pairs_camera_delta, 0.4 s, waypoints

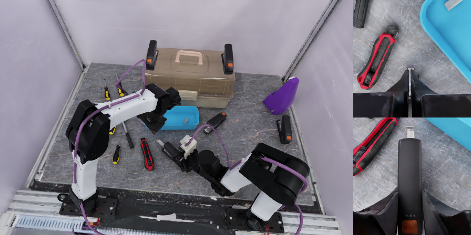R 3 157 863, -71 -36 61, 67 -61 42, 29. L -99 56 882, -33 34 88, 66 -59 47, 0. Camera 854, 1 -55 -83

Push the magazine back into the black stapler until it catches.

R: position x=+0 y=+0 z=+0 rotation rx=+0.0 ry=+0.1 rz=+0.1 grip=-29 | L: position x=-7 y=+8 z=+17 rotation rx=-13.5 ry=+15.3 rz=-10.0
